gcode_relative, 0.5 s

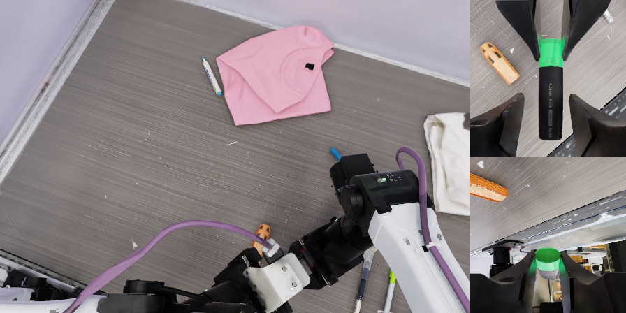R 199 -99 104, -41 22 -89, -64 -76 11, 25. L 160 -55 131, 52 -53 -67, -64 -76 11, 49. Camera 148 -16 740, 32 12 -94, 34 -94 -1

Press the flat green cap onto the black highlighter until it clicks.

T1 G91 G1 X0.5 Y-0.8 Z0.0 A0.0 B0.0 C0.0 S0.0
T2 G91 G1 X-22.1 Y22.2 Z26.8 A0.0 B0.0 C0.0 S48.8
